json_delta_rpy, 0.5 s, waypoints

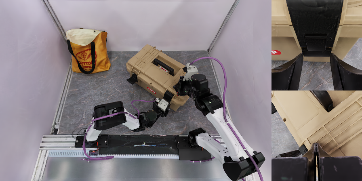R 259 -185 238, 79 36 -50, 27 -93 -23, 0. L 219 -147 103, 78 -63 -5, -63 -78 -1, 50. Camera -166 9 954, 49 3 -87, 1 -100 -3

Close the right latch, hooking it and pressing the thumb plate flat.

{"right": {"position": {"x": -9.5, "y": 2.6, "z": -13.4}, "rotation": {"roll": 0.0, "pitch": 3.7, "yaw": 1.6}}, "left": {"position": {"x": 2.9, "y": -3.5, "z": 3.9}, "rotation": {"roll": -0.2, "pitch": -0.6, "yaw": -0.9}, "grip": 0.82}}
